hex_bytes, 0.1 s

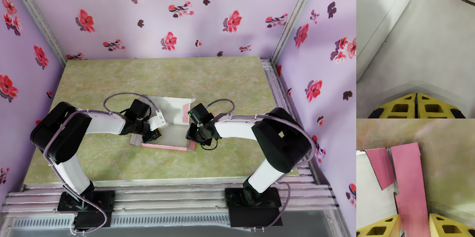R 61 831 437, -28 92 29, 91 35 -23, 25. L -89 833 462, 55 80 23, 37 1 -93, 0. Camera 848, -1 84 54, 100 1 0

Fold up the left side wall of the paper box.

8038017F78767EC821C88800800800800800800FFF
